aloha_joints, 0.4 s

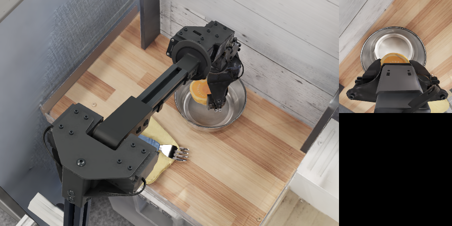R joints 5 18 6 2 64 47, 356 27 76, -1 1 -100, -71 -71 0, 43. Camera 6 -155 839, 33 25 -91, 60 -80 0
[0.094, 0.321, 0.098, 0.026, 1.110, 0.820, 0.83]

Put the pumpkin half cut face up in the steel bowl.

[0.096, 0.349, 0.102, 0.021, 1.088, 0.824, 0.58]
